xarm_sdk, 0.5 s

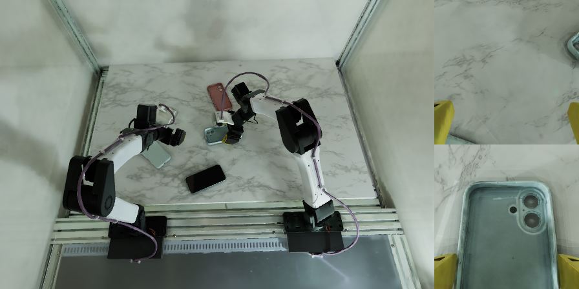R 370 -3 20, -14 62 -77, 98 19 -2, 75. L 351 197 92, 55 -33 -77, -49 -87 2, 89. Camera -179 12 985, 46 1 -89, -2 -100 -2
right.set_servo_cartesian([370.5, -2.6, 19.8, -178.3, -39.6, 100.0])
right.set_gripper_position(683)
left.set_servo_cartesian([351.0, 197.1, 92.0, 178.6, -39.8, -28.4])
left.set_gripper_position(818)

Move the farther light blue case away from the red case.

right.set_servo_cartesian([363.4, -3.1, 25.3, -178.6, -41.5, 102.1])
right.set_gripper_position(583)
left.set_servo_cartesian([373.4, 157.0, 81.6, 178.5, -51.1, -63.7])
left.set_gripper_position(821)
